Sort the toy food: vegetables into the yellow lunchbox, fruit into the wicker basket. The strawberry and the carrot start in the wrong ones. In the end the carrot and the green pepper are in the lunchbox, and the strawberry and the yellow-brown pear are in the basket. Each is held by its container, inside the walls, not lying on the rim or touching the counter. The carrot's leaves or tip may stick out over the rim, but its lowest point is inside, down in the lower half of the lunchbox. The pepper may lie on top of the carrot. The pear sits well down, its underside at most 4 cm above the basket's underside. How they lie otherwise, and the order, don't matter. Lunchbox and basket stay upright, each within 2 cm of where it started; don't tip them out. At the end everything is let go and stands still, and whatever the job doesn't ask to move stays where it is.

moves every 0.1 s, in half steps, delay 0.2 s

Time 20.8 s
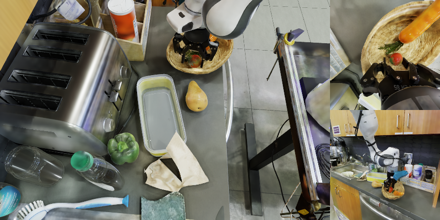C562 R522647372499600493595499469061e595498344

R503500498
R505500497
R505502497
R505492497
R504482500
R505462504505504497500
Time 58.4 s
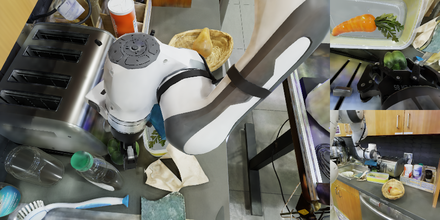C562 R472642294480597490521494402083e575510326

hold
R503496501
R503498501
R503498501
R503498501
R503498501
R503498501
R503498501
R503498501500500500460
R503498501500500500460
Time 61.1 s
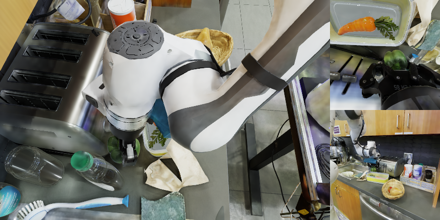C562 R474630293480598492521496402067e582505326

R575380542520502491490
R577412557520502491490
R577452580519500489490
R574478596519500489490
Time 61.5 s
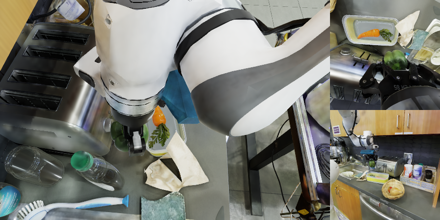C562 R481611296483599500520504402067e595497327

R560496620521500488490
R547502637522500490490
R525506636520500491490
R510510626517498490490
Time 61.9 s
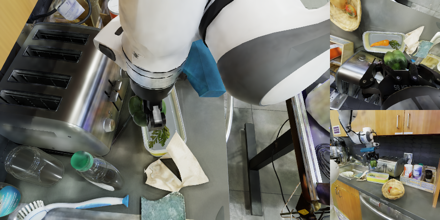C562 R490608310487599510520513403067e603494329

R503522597514496492490
R501534573509496492490
R498538545508494493490
R493538525504494495490
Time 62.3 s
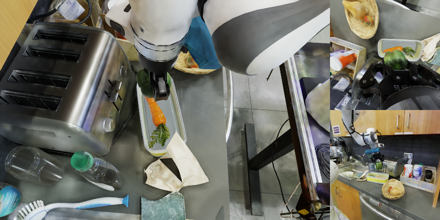C562 R493610329491598519518521404067e604494332

R488526511501494497490
R486516504
R486508504
R485504502
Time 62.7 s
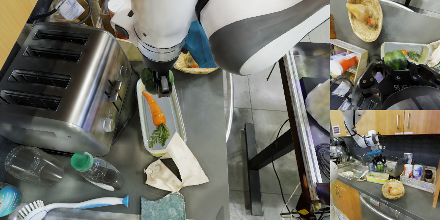C562 R494615333493597522519523404067e603494332

R486502504
R486502504
R486502504
R487502501
R489502497
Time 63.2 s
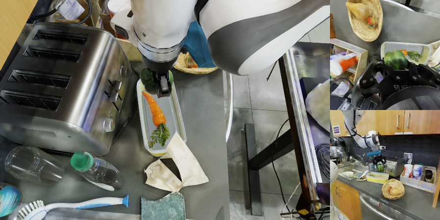C562 R494615333493597522520523405067e602494332

R493500495
R495500496
hold
hold
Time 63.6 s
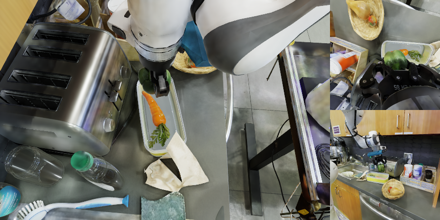C562 R492615333492597522521523405067e601495332

hold
R504498500
R503500498
R503500498
R503500498
R503500498
R503500498
R504500500
R505508501
R506516506
R509544516
R512570525
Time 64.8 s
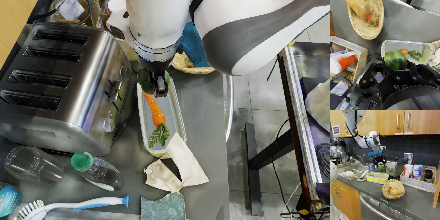C562 R492616333492597521521523405067e600495332

R510590529
R509600532
R507590528
R505578525
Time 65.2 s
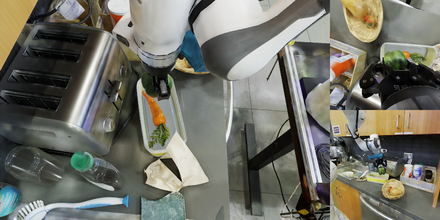C562 R494624335494598520520521404067e597496332

R502556520503500505490
R499540514504500507490
R499522510504502507490
R498510508504502507490
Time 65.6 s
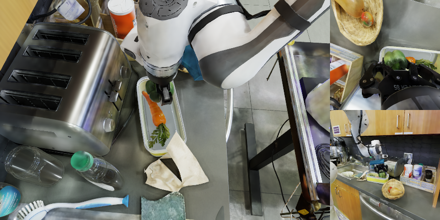C562 R495635338495598520521521404067e591499333

R499504505503502505517
R499502505503500505517
R499502505503500505517
R499502505503500505510
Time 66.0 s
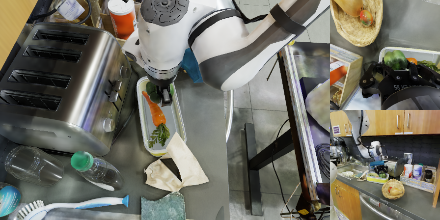C562 R495637339495598520521521404074e590500333

R500502504
R502502503
hold
hold
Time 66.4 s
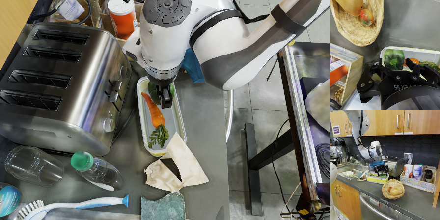C562 R495638340493597521521522405084e590500333

hold
R501498497
hold
hold
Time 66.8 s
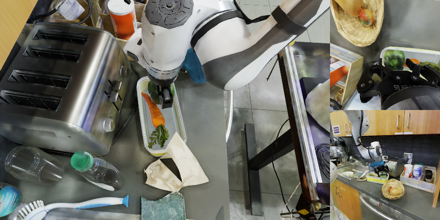C562 R495638339493597521520523405084e590500333

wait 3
R502488499
R501480497
R503456494497500499500
R509436492495500499500
R527406498488500495500
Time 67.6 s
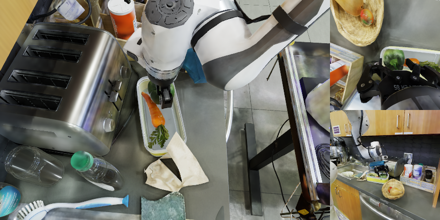C562 R494636339492597521520523405084e591499333

R546384503482500489500
R562368511477498488500
R572358516472498488500
R572370516472496488500
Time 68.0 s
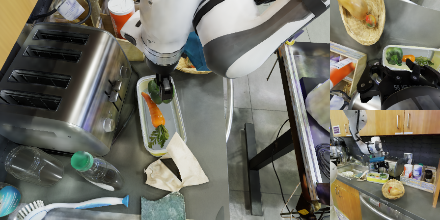C562 R497623340494598517519517403084e600495334

R568384514473496490500
R557410506479494491500
R547430501483494494500
R535458496488494495500
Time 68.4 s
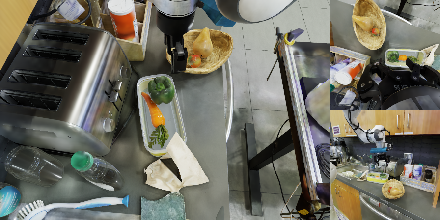C562 R505604344498600506519507402084e615491335

R527478494491496496500
R518492492491496496500
R514498492491496496500
R511500491493496495500
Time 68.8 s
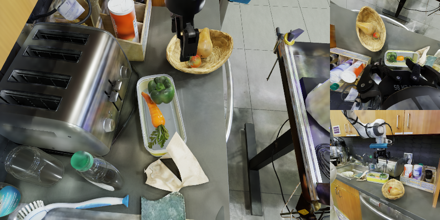C562 R508599345498600504519504402084e621490336

R509498492494496497500
R508498493494496497500
R506496494495496499500
R502496496
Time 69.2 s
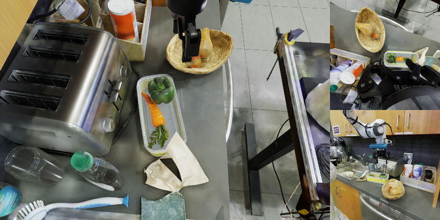C562 R509599344499600503520503402084e621490336

R501496497
R500496496
hold
hold
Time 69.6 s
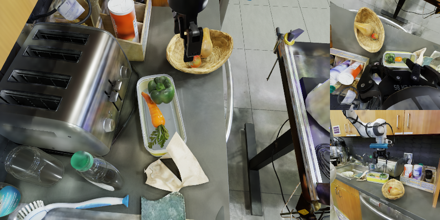C562 R510599344500600500521501402084e621490336

hold
hold
hold
hold
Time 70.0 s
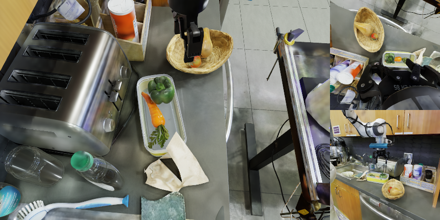C562 R510599343500600501522501402084e622490336

hold
hold
hold
hold
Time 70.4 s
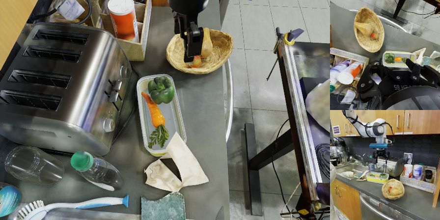C562 R510599344500600501522501402084e622490336

hold
hold
hold
hold
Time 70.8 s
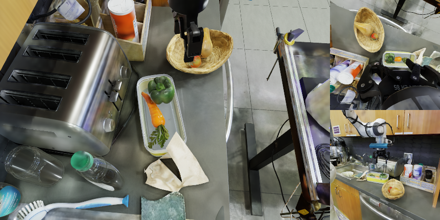C562 R510599344500600501522501402084e622490336

hold
hold
hold
hold
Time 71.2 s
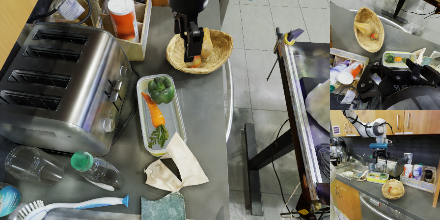C562 R510599344500600501522501402084e622490336

done
